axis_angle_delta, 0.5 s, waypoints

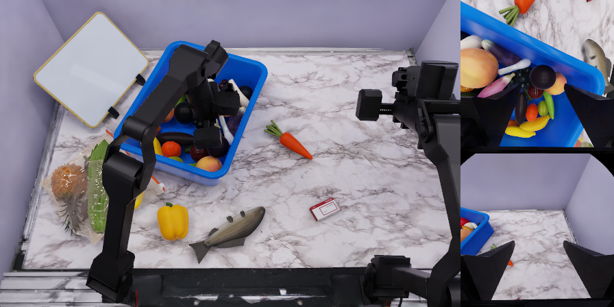R 354 -314 281, 78 -3 -63, -4 -100 0, 86. L 356 83 139, -8 -20 -98, -99 -6 9, 73. Camera -165 41 948, 49 0 -87, 1 -100 0

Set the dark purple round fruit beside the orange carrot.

right position: 0.0 0.0 0.0
left position: -0.2 -0.1 -1.4; rotation: 0.55 0.83 0.08 1.5; gripper: 7.4
